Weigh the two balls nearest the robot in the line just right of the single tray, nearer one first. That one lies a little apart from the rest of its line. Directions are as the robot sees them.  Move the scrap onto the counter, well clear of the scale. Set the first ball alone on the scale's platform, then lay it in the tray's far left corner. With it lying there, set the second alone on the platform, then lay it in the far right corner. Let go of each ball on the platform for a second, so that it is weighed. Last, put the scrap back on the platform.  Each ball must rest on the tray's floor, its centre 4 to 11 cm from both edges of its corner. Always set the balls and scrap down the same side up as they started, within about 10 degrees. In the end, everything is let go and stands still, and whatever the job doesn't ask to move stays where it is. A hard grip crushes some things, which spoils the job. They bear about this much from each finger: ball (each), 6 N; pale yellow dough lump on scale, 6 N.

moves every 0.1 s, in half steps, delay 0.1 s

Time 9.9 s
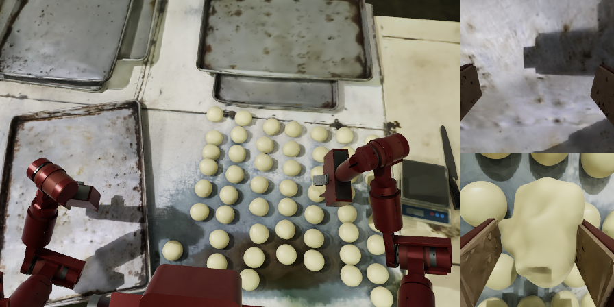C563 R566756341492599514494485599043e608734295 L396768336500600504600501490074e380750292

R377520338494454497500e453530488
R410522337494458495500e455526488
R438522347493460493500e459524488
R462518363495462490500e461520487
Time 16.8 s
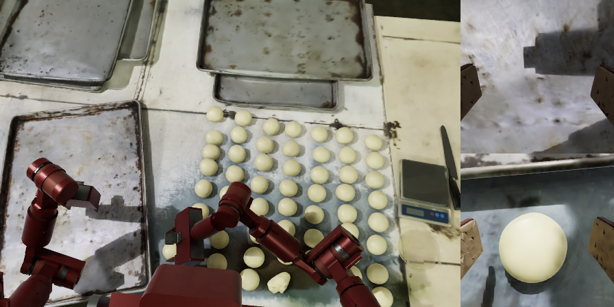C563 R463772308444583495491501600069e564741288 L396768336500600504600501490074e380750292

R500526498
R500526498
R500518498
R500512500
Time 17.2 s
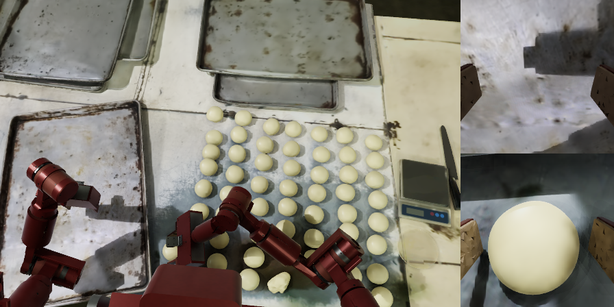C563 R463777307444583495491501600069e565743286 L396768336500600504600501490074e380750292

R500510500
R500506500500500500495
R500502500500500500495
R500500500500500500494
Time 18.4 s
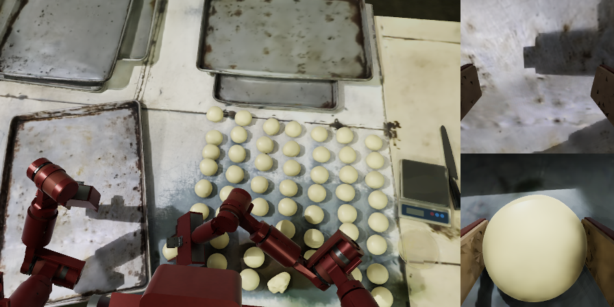C563 R463779307444583495491501600054e565743286 L396768336500600504600501490074e380750292

R500482500500500500507
R500464500
R500432500
R500402500
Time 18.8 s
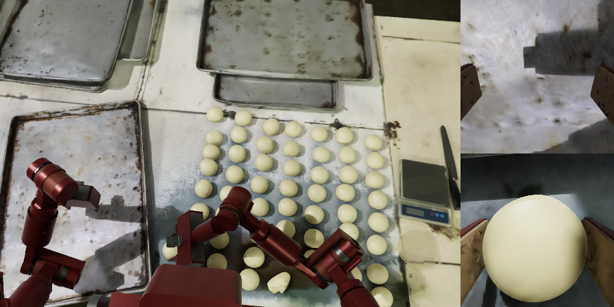C563 R463771307445583495492501600054e564741288 L396768336500600504600501490074e380750292

R500438500
R500486500
hold
hold
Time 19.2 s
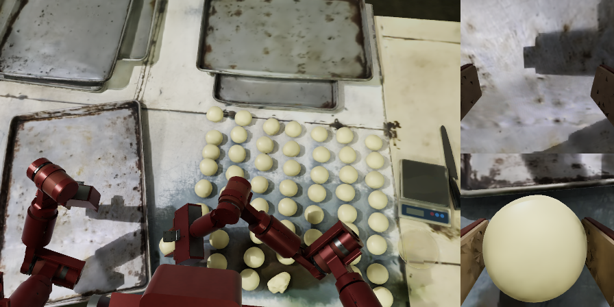C563 R463763307444583495491500600054e563738291 L396768336500600504600501490074e380750292

hold
R505498512500504500500e504502500
R520496540500514502500e512504499
R541492581498528504500e526510500
R568490616499542506500e538514499
R601490646499554506500e548516496
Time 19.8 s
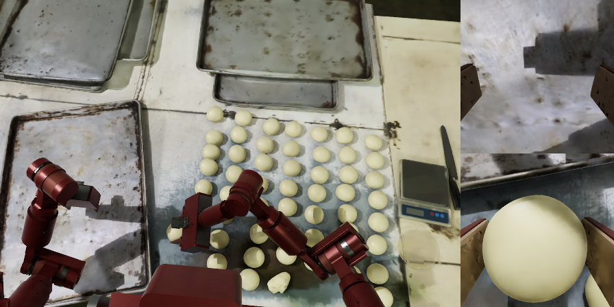C563 R472761324442581506512501599054e568739291 L396768336500600504600501490074e380750292

R641496664496564504500e556518493
R684500673496572504500e565518490
R728506669496580502500e575518487
R770512651494586501500e579516483
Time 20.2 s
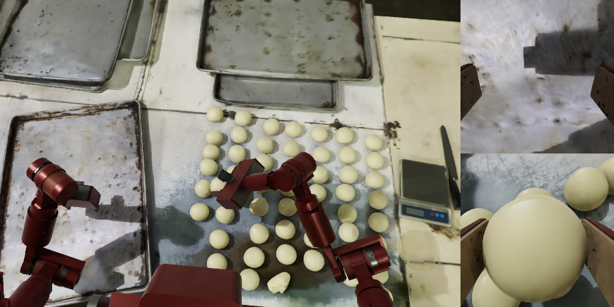C563 R511760361450580534562505578054e582743289 L396768336500600504600501490074e380750292

R806516624494588499500e582514479
R831516588496590498500e586512474
R843512548496588496500e586508470
R836510505495584494500e582502469
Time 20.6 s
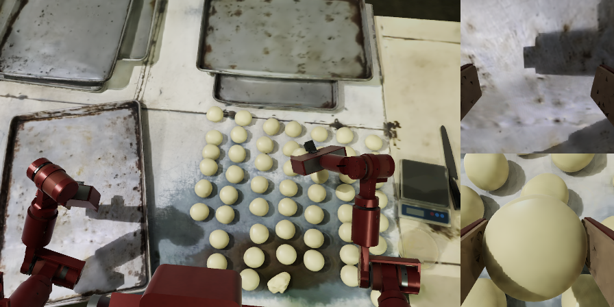C563 R581763382483582555598506521054e600745284 L396768336500600504600501490074e380750292

R816502468497580494500e577500467
R788496443497572494500e571496468
R745492428497562494500e562494473
R694488427500550496500e550494476
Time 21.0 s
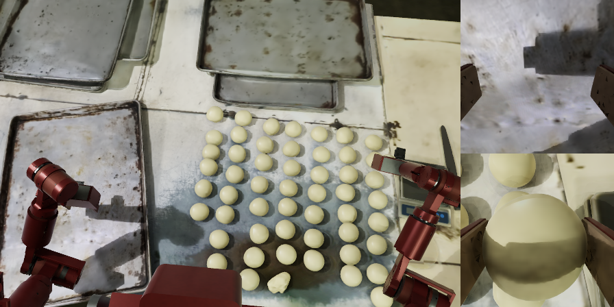C563 R644763371517583553594502466054e614745278 L396768336500600504600501490074e380750292

R637488440500536498500e536494481
R577494463500520498500e521496490
R527498486500508498500e506498495
R504500498
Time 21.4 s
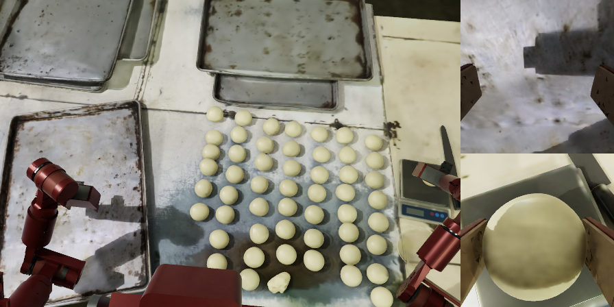C563 R663762362527583549587501450054e620744274 L396768336500600504600501490074e380750292

hold
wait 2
R500512500
R500522500
R500526498
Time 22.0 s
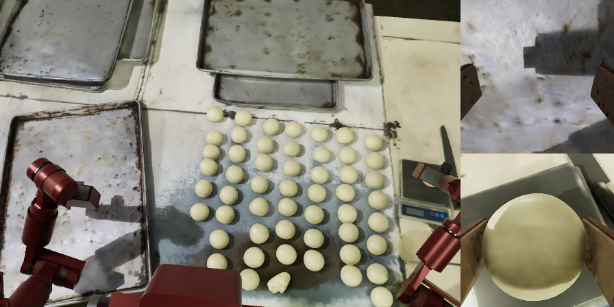C563 R663764362528583549587500450054e620745273 L396768336500600504600501490074e380750292

R500524500
R500518500
R500512500
R500510500
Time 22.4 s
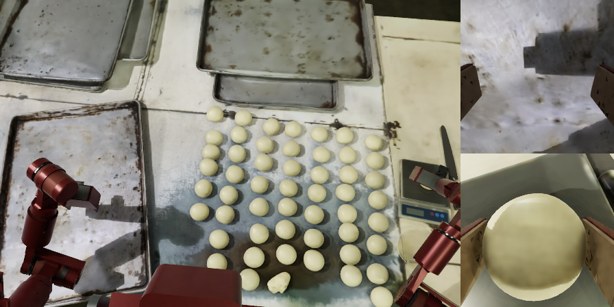C563 R663768362528583549586500450054e619746272 L396768336500600504600501490074e380750292

R500506500500500500517
R500502500500500500517
hold
hold
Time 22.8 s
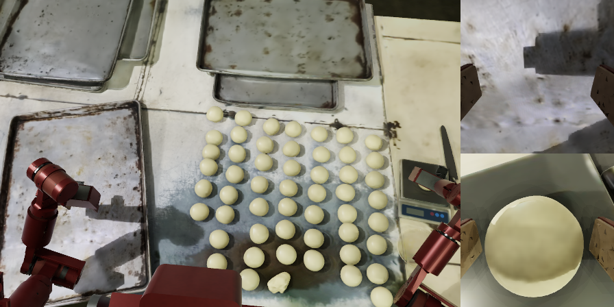C563 R663769362528583549586500450071e619747271 L396768336500600504600501490074e380750292

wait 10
R500500500500500500495
R500500500500500500495
R500500500500500500494
R500500500500500500494
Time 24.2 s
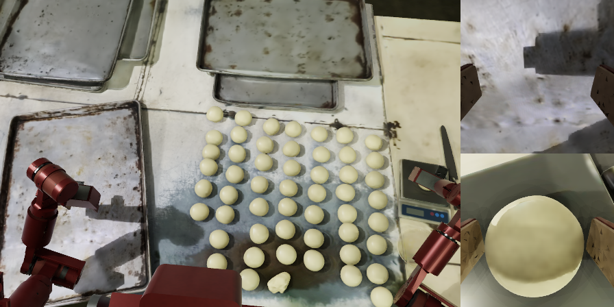C563 R663769362528583549586500450063e619747271 L396768336500600504600501490074e380750292

R500500500500500500494
R500500500500500500494
R500500500500500500494
R500500500500500500494
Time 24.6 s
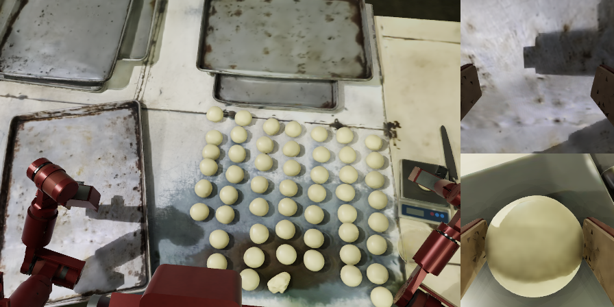C563 R663769362528583549586500450055e619747271 L396768336500600504600501490074e380750292

R500500500500500500494
R500500500500500500494
R500500500500500500495
hold
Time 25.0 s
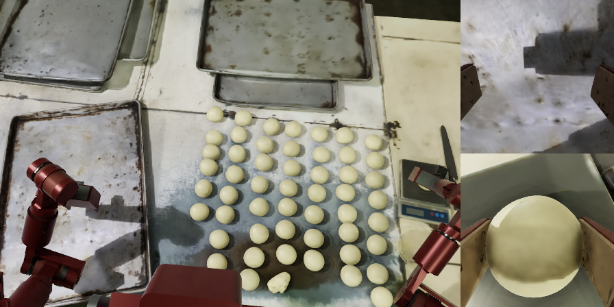C563 R663769362528583549586500450050e619746272 L396768336500600504600501490074e380750292

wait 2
R500482500
R500464500
R500460500
R502460500
